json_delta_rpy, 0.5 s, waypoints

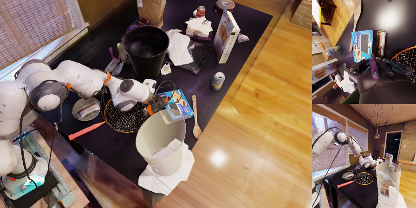R 733 -201 95, 52 -21 -83, -76 32 -56, 2. Camera 236 -654 1174, 37 38 -85, 72 -69 0

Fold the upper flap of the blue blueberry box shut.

{"arm": {"position": {"x": -47.2, "y": 23.3, "z": 52.9}, "rotation": {"roll": 2.8, "pitch": 7.7, "yaw": 0.4}}}
